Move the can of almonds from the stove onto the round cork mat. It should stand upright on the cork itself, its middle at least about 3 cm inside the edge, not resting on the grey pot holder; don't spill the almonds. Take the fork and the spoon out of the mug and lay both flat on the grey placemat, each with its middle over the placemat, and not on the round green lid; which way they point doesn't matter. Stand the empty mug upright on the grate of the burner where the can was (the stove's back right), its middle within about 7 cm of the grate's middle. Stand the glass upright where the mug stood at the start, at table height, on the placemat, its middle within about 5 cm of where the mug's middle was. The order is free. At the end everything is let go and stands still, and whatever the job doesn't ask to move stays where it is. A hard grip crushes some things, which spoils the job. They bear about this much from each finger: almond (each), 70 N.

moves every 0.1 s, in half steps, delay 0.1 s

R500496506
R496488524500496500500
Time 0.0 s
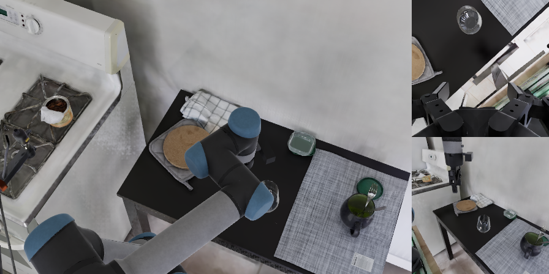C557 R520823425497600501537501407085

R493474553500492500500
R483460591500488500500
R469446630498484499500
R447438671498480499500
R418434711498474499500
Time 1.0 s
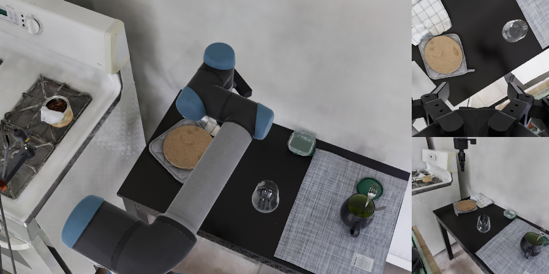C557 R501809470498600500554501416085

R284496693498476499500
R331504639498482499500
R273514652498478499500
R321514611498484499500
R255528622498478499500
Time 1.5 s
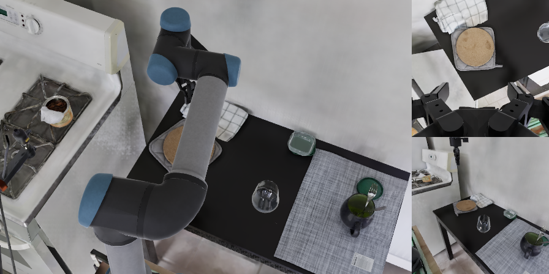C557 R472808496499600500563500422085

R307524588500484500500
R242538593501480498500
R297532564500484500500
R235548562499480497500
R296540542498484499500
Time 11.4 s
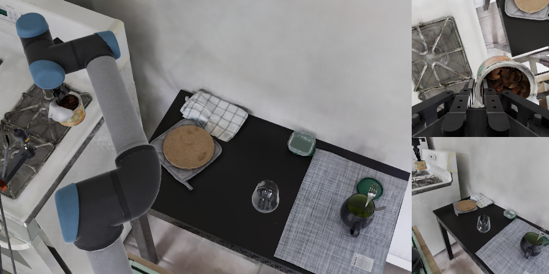C557 R392809488500600500572500431011

R633618595500592500490
R654632598500604500490
R672642597500614500490
R690652591500620500490
R650618566498594499490
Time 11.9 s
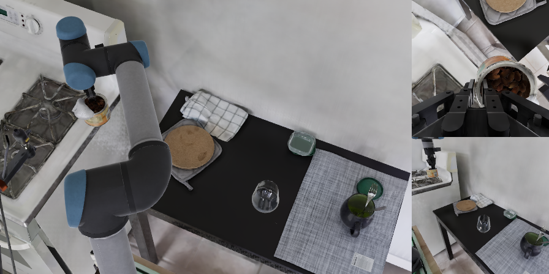C557 R412826502500600500531500405011

R660622557498598499490
R669628547498602499490
R689640541500614500490
R706650533500622500490
R661618520500596500490
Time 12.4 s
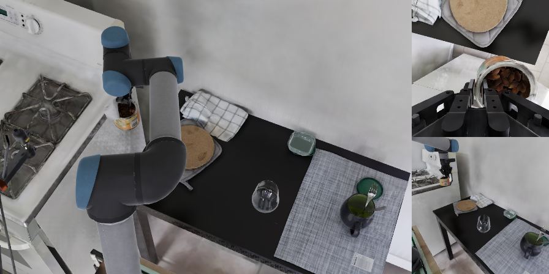C557 R438845510500600500477500403011

R664618508500598500490
R664616498500598500490
R672622488500604500490
R676624479500608500490
R668618471500604500490
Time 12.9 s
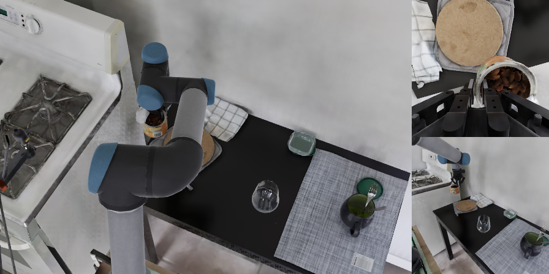C557 R467864512500600500426500433011

R654610465500598500490
R636596462499588502490
R613582463499576502490
R589566468499560502490
R565550475500544500490
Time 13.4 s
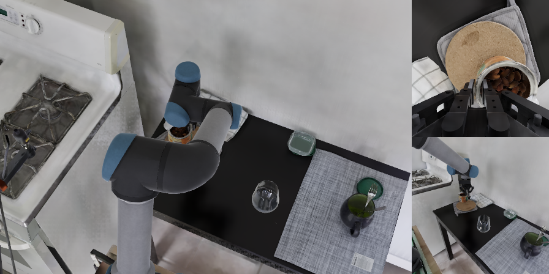C557 R488879506500600500404500473011

R539534484500528500490
R522522490500516500490
R510514496500508500490
R505508498
R503506499
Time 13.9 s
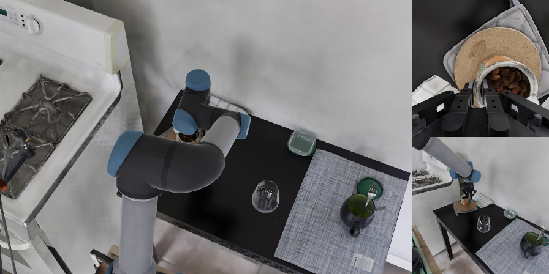C557 R493882504500600500401500485011

R500506500
R500506500
R500504500
hold
hold
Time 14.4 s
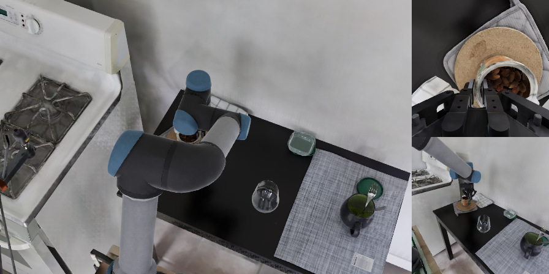C557 R493883504500600500401500485011

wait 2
R500500500
R500502500
R500504500
R498506499
R498508499
R499508497
R499508497
R499508497
R499508497
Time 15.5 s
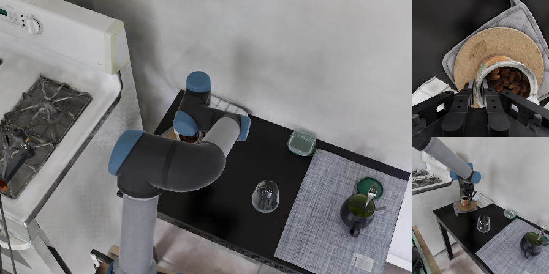C557 R493884504500600500401500485011

R498508499
R498510499
R498510499
R499510497
R499508497
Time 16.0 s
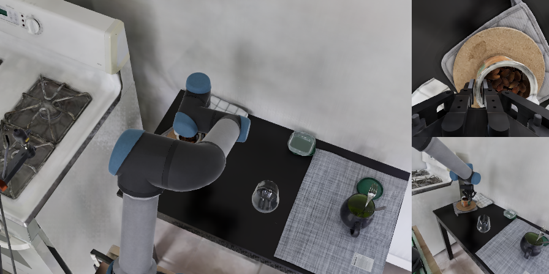C557 R493885504500600500401500485011

R499508497
R499508497
R499508497
R500500500
hold
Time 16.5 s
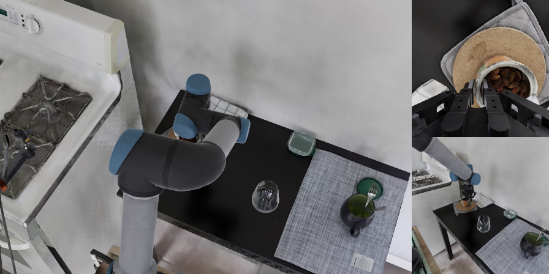C557 R493886504500600500401500485011

hold
hold
R500498500500500500521
R500498500500500500521
R500498500500500500521
R500496500500500500521
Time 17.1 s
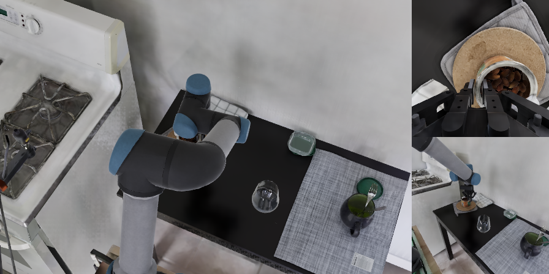C557 R493886504500600500401500485018

R503468497500500500514
R508438497
R532404485
R559380473
R578372464
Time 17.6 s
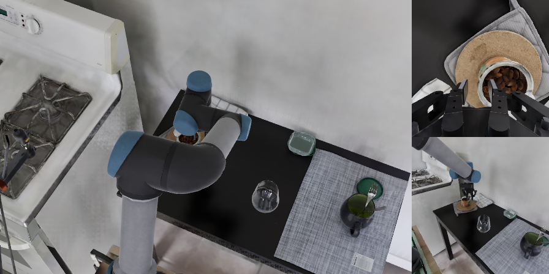C557 R495879502500600499401500485032

R592370456
R573400466
R551432476
R530460486
R513478495
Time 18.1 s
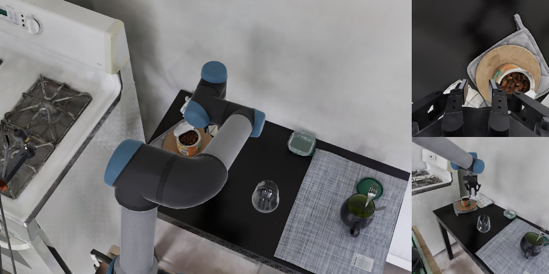C557 R506864497500600499401500485032

R507488499
R502492501
R502494501
R499496502
hold
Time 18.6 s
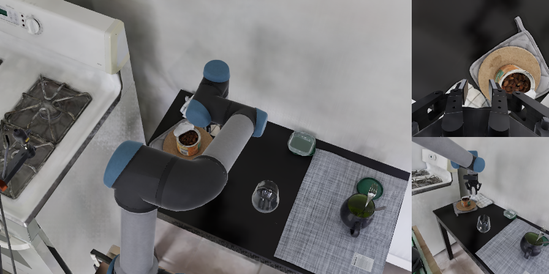C557 R506863497500600500401500485032

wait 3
R509502499500504500500
R535500500501514498500
R575496497502532494500
R626494490504552491500
R678492480505574487500
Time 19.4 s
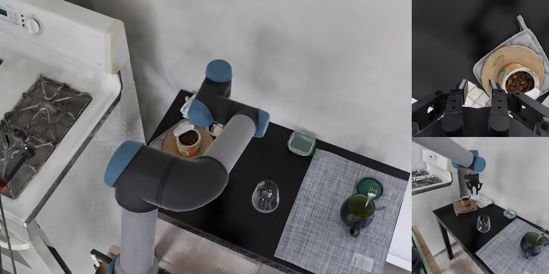C557 R512862497501600501400501493032

R725488465507596483500
R767486443510614481500
R716490450509592484500
R738488429510602482500
R757484406510612481500
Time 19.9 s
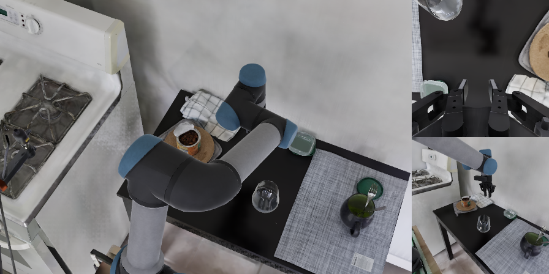C557 R545859491511599502409509541032

R706488418509592484500
R732484392510606482500
R749482364513616479500
R701486385511594483500
R717482357512604481500
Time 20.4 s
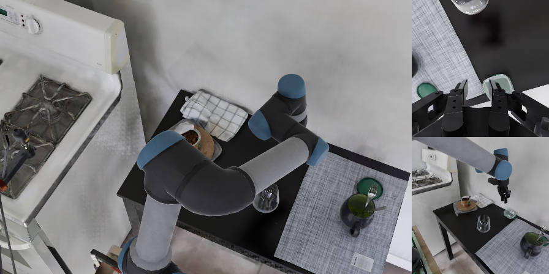C557 R580856476521598499446512583032

R722480335514610478500
R674484365511588483500
R679482343512594481500
R673482332513596479500
R670480318514598478500
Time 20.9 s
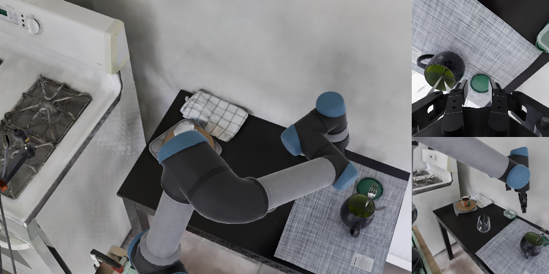C557 R606853457528596494488509599032

R657482319511594479500
R630484340510580481500
R596490376508560486500
R561496417504540491500
R536500450502522494500
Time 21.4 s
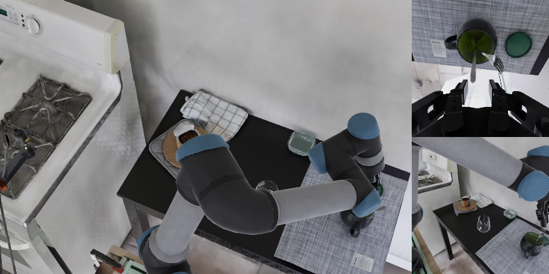C557 R628849432534593486535502594032

R520504474501512498500
R510504487
R505506493
R502506494
R502506496
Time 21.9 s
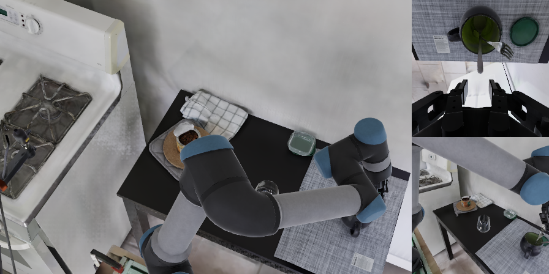C557 R630849429535593485539501592032

R501506498
R501504498
hold
hold
hold
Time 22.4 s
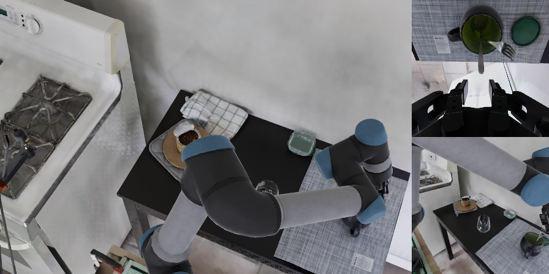C557 R631850428534593484540501592032

hold
R508536501
R523608497496500498500
R528644495
R524630495
R515596495
R508556497
R503530497
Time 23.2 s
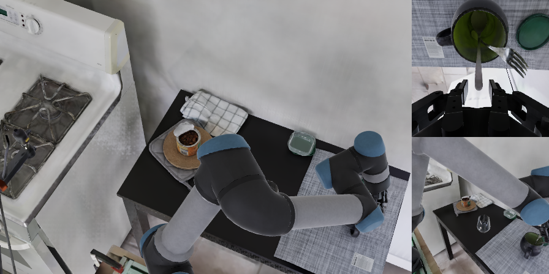C557 R634867428535592483540502592032

R501514498
hold
R498494499
R497490501
R497488501
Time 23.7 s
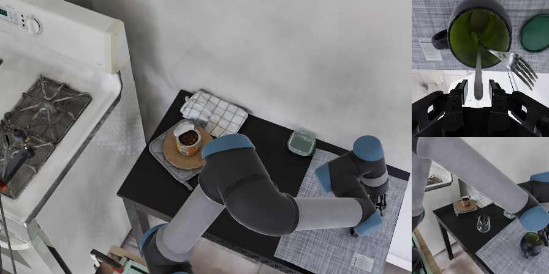C557 R635870427535592483540502592032

R497488501
R499488502
R499492502
R501494503
R501496503
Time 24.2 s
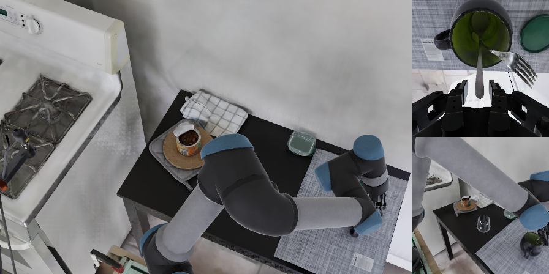C557 R634869427534592482540503592032

hold
hold
hold
hold
R502502501500502500468
R502500501500502500468
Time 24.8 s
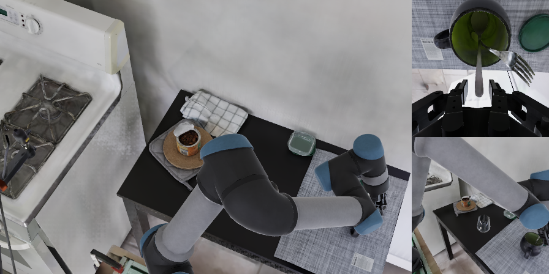C557 R634868428535592483540502592032

R500500500500502500468
hold
R499502497500500500480
R499502497500500500487
R499472497500500500487
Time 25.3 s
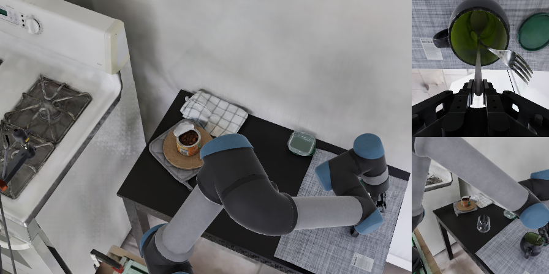C557 R634868428535592483541502591013

R499440497500500500487
R499392497
R501352498
R500324500
R500356500
R497348501
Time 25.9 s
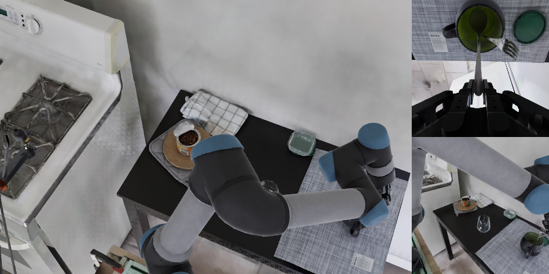C557 R634850428534592482541502591013

R470352514
R443346526
R421348538
R405354545
R424390535
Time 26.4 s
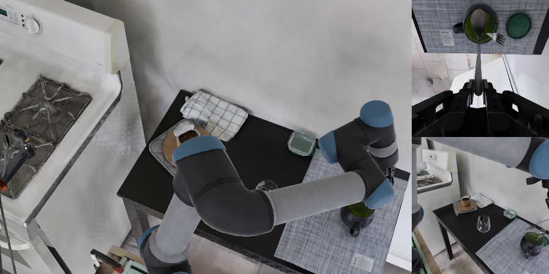C557 R628829431534592482541502591013

R446424525
R468454515
R484474506
R492486503
R500496500
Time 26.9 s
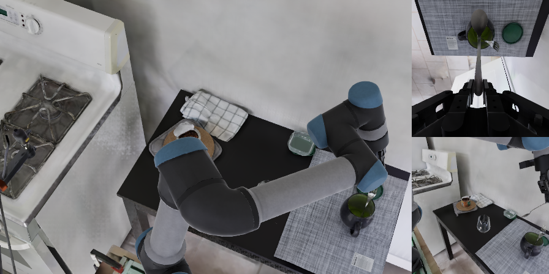C557 R621820434535592482541502591013

R505502498
R508506497
R508508497
R505508498
R505508498
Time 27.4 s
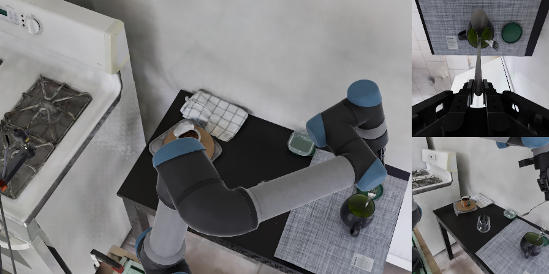C557 R621819434535592483541502591013

R503508499
R500508500
R498506499
R498504499
hold
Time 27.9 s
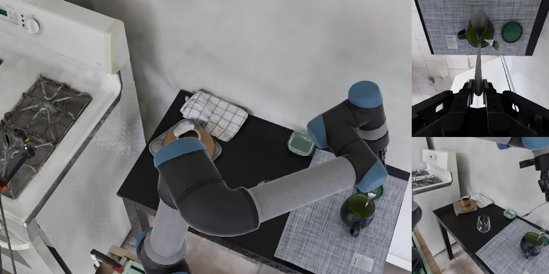C557 R621819434535592483541502591013

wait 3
R499504502497496501490
R497520507495490507490
R494544515487478514490
R487574525481466525490
R481604535477452534490
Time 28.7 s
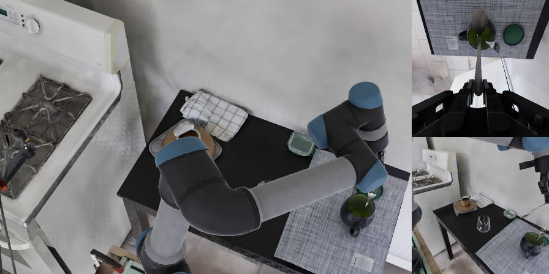C557 R621823435532593482536506593013

R473630543471438544490
R465652548469426552490
R455672550466416560490
R446684551468408567490
R436692549470404572490
